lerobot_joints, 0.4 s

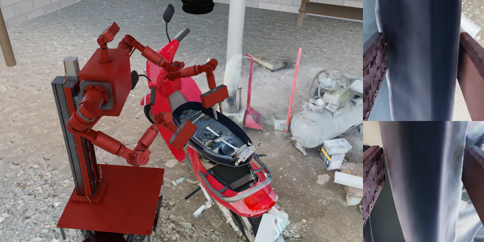R joints 140 -100 -144 -77 4 80 -67, 481 -15 709, 70 16 -69, 54 51 67, 42. L joints -144 -92 -73 62 -14 -99 34, 580 202 780, 25 -7 -97, 76 63 15, 35. Camera 548 -1556 1937, -9 82 -56, 99 11 0
{"right_j1.pos": 139.7, "right_j2.pos": -99.5, "right_j3.pos": -144.0, "right_j4.pos": -77.1, "right_j5.pos": 3.6, "right_j6.pos": 79.9, "right_j7.pos": -66.8, "right_grip.pos": 45, "left_j1.pos": -144.4, "left_j2.pos": -91.8, "left_j3.pos": -72.9, "left_j4.pos": 61.7, "left_j5.pos": -13.8, "left_j6.pos": -99.2, "left_j7.pos": 34.5, "left_grip.pos": 37}

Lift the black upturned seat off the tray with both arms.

{"right_j1.pos": 140.4, "right_j2.pos": -101.9, "right_j3.pos": -144.4, "right_j4.pos": -75.4, "right_j5.pos": 3.5, "right_j6.pos": 80.1, "right_j7.pos": -67.1, "right_grip.pos": 0, "left_j1.pos": -142.2, "left_j2.pos": -89.0, "left_j3.pos": -73.2, "left_j4.pos": 67.2, "left_j5.pos": -15.4, "left_j6.pos": -102.5, "left_j7.pos": 34.0, "left_grip.pos": 0}
